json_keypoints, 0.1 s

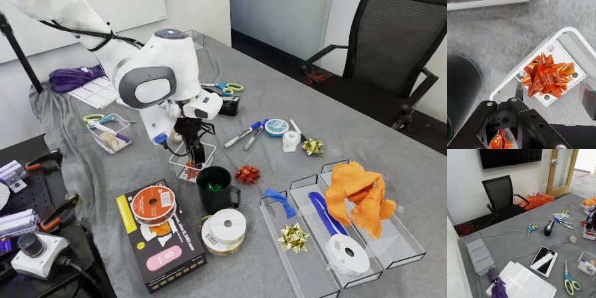R 506 -196 61, 0 -1 -100, 22 98 -1, 64. Camera 269 -720 609, 40 62 -67, 81 -58 -5
{"arm": {"points": [505.8, -194.7, 180.6, 496.5, -237.2, 61.0, 514.8, -155.1, 60.1]}}

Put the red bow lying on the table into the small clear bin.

{"arm": {"points": [506.4, -195.1, 227.1, 496.5, -235.7, 107.0, 514.9, -153.9, 107.2]}}
